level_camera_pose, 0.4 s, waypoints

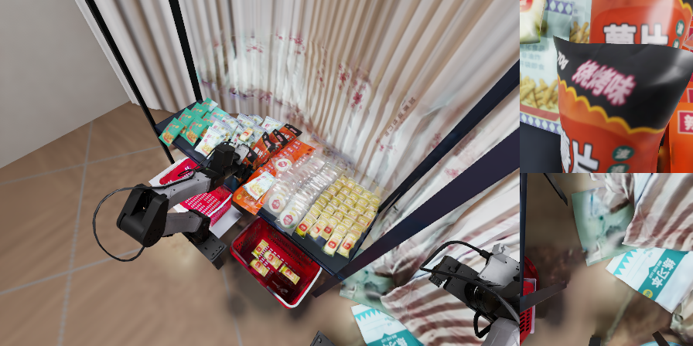R 451 561 89, 29 89 35, 75 1 -66, 94. L -78 735 600, 36 53 77, 82 21 -53, 93. Camera 867, 0 81 59, 100 0 0
R613640272529589535575501434094 L481684400536553577582521447093

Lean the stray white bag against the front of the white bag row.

L488685378546574550569506428094
